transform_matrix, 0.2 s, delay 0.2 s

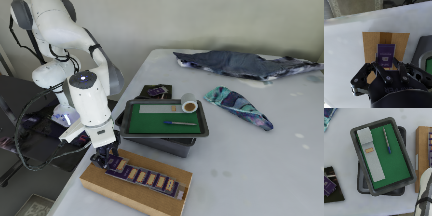R 497 -339 120, 5 -1 -100, 3 100 -1, 56. Camera 805 -671 714, -25 73 -64, 95 32 0
matrix: -0.999 0.027 0.047 0.497 0.026 1.000 -0.009 -0.339 -0.048 -0.008 -0.999 0.120; gripper: 0.056

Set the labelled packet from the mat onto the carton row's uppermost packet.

matrix: -0.997 0.028 0.075 0.505 0.029 1.000 0.001 -0.345 -0.075 0.003 -0.997 0.111; gripper: 0.045
